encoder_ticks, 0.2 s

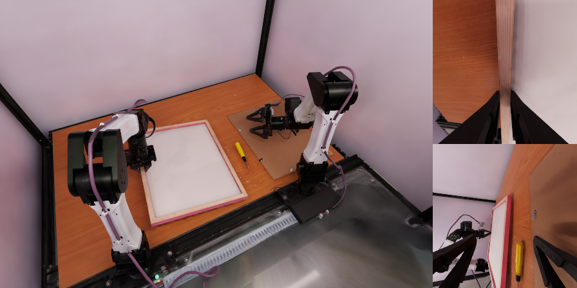R joints -22 103 28 29 -70 37, 329 -269 75, 58 78 -24, -2 -29 -96, 86. L joints -21 103 72 -60 -7 -16, 303 209 75, 4 12 -99, -9 -99 -12, 15. Camera -250 178 782, 59 -29 -76, -44 -90 0
1797,3214,2362,2383,1252,2470,86,1809,3217,2867,1369,1965,1870,15

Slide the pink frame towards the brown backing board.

1797,3214,2362,2383,1252,2470,87,1804,3182,2920,1301,1971,1859,0
